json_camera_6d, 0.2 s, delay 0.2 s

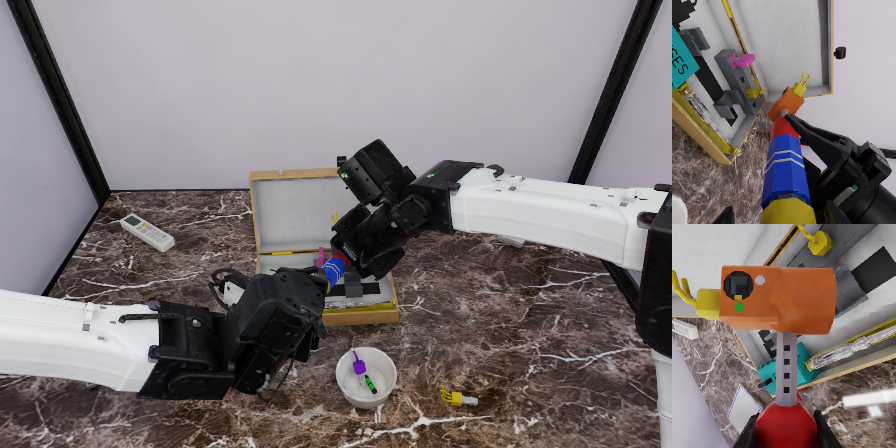R 13 54 725, -41 36 84, 66 76 0, 30. L -29 91 627, 32 -28 90, 15 -93 -34, 54. Camera 663, -1 -76 -65
{"right": {"position": [0.013, 0.054, 0.725], "rotation": [0.632, -0.549, 0.546, 0.655, 0.756, 0.001], "gripper": 0.030}, "left": {"position": [-0.029, 0.091, 0.627], "rotation": [-0.935, -0.243, 0.258, 0.146, -0.928, -0.344], "gripper": 0.054}}

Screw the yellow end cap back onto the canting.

{"right": {"position": [0.012, 0.057, 0.724], "rotation": [0.630, -0.548, 0.551, 0.657, 0.754, -0.001], "gripper": 0.017}, "left": {"position": [-0.029, 0.088, 0.624], "rotation": [-0.933, -0.246, 0.264, 0.145, -0.926, -0.348], "gripper": 0.053}}
